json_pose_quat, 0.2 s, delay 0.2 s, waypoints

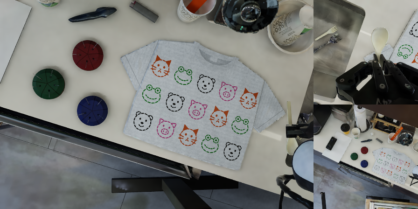R 386 -170 258, -1 1 -100, -4 100 1, 12. Camera 439 300 1010, 1 -15 -99, 1 -99 15
{"arm": {"position": [0.386, -0.170, 0.258], "rotation": [0.004, 0.022, -1.000, -0.003], "gripper": 0.012}}

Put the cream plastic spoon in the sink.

{"arm": {"position": [0.380, -0.246, 0.257], "rotation": [0.000, -0.085, -0.996, -0.001], "gripper": 0.000}}
